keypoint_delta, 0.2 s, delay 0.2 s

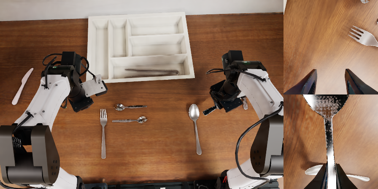R 279 818 280, -1 100 -6, 44 -5 -89, 12. L -214 813 290, 4 100 4, 49 2 -87, 39. Camera 898, 0 93 37, 100 0 0

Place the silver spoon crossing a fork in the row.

R453488465503500494503502525 L432502527503501505479499499
